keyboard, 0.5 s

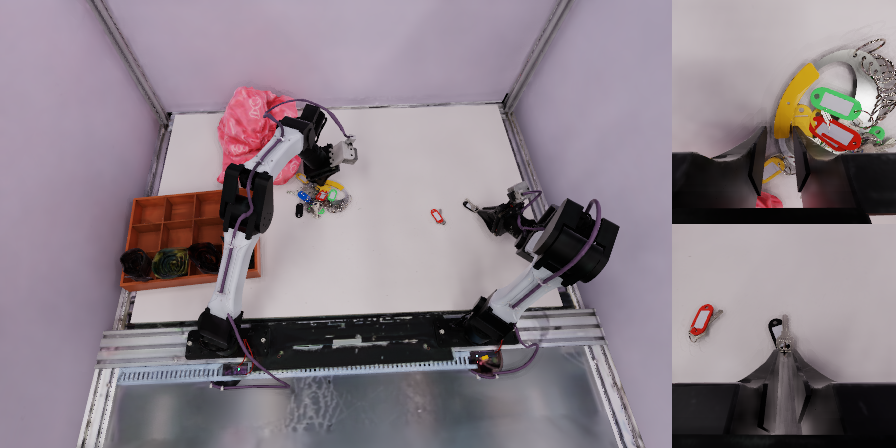R 418 916 524, -50 26 83, 86 3 51, 15. L -43 926 642, 46 89 7, 8 3 -100, 28. Camera 947, 0 89 47, 100 0 0

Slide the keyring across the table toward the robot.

R> d2 r6 s2 k2 l1 x1 L> x1
